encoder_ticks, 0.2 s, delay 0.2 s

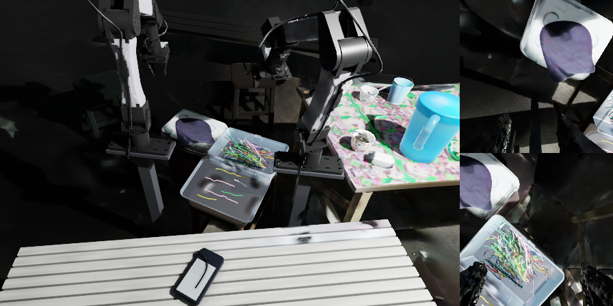R joints 30 78 55 -41 1 6, 278 -114 677, 39 20 -90, 40 -92 -3, 85. L joints 7 99 77 -61 2 2, 334 308 659, 10 -1 -100, 8 -100 2, 42. Camera -716 -136 1229, 74 11 -67, 15 -99 0
2386,2935,2669,1585,2057,2118,85,2129,3179,2919,1350,2066,2065,42

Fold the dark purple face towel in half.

2206,2841,2780,1397,2068,2086,92,2112,3441,2937,1515,2046,2008,28
